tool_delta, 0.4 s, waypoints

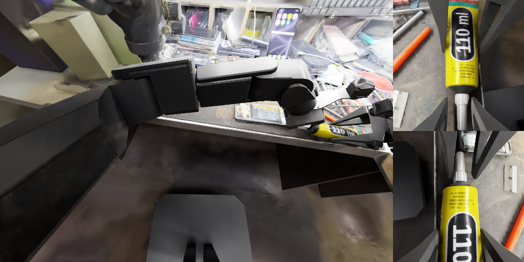R 374 303 176, -52 80 29, 21 -21 96, 41. L 301 298 194, 67 73 -13, -19 1 -98, 24. Base. Camera 324, 0 86 51, 100 0 0

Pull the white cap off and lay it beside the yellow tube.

R500501500500500500459 L497502498499500500476 B500500500
